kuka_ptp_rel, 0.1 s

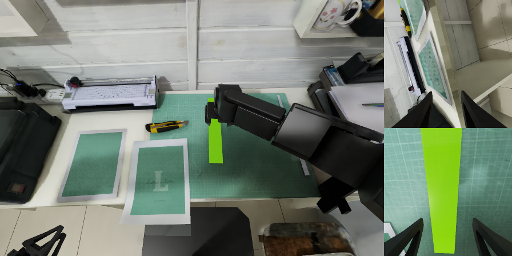R joints -41 14 69 -74 -57 -55 74, 551 -73 53, 1 2 -100, -2 -100 -2, 67. L joints -3 -69 -103 76 -53 67 -38, 191 404 48, 80 -32 -52, -47 22 -86, 40. Torso joints 19. Base. Camera 217 26 614, 49 0 -87, 0 -100 -1

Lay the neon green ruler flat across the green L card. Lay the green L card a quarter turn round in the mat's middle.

R: PTP_REL {A1 0.00, A2 -0.82, A3 0.00, A4 2.21, A5 -0.46, A6 1.47, A7 -1.60}
R: GRIP(72.3)
L: PTP_REL {A1 -2.68, A2 4.15, A3 4.57, A4 -1.34, A5 -8.79, A6 -0.19, A7 -7.43}
L: GRIP(39.9)
SET_base({forward 0.0, left 0.0, turn_left 0.17})
